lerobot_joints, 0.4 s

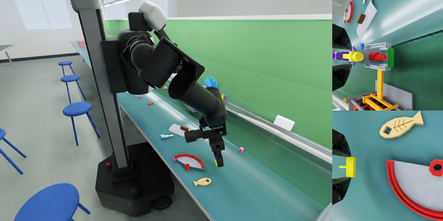R joints 138 -84 -105 -105 63 -31 28, 302 -520 49, 24 -8 -97, 29 96 -1, 35. L joints 47 128 15 -117 -108 6 22, 391 127 197, 10 -69 -72, 99 15 0, 25. Camera -78 -940 647, 23 83 -51, 96 -27 0
{"right_j1.pos": 137.9, "right_j2.pos": -84.4, "right_j3.pos": -104.7, "right_j4.pos": -105.3, "right_j5.pos": 62.6, "right_j6.pos": -30.9, "right_j7.pos": 27.8, "right_grip.pos": 38, "left_j1.pos": 46.8, "left_j2.pos": 128.0, "left_j3.pos": 15.3, "left_j4.pos": -117.0, "left_j5.pos": -107.6, "left_j6.pos": 5.7, "left_j7.pos": 21.7, "left_grip.pos": 27}

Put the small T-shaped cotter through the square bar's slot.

{"right_j1.pos": 137.8, "right_j2.pos": -84.3, "right_j3.pos": -104.7, "right_j4.pos": -105.4, "right_j5.pos": 62.6, "right_j6.pos": -30.6, "right_j7.pos": 27.9, "right_grip.pos": 26, "left_j1.pos": 46.8, "left_j2.pos": 128.0, "left_j3.pos": 15.3, "left_j4.pos": -117.0, "left_j5.pos": -107.6, "left_j6.pos": 5.7, "left_j7.pos": 21.7, "left_grip.pos": 26}
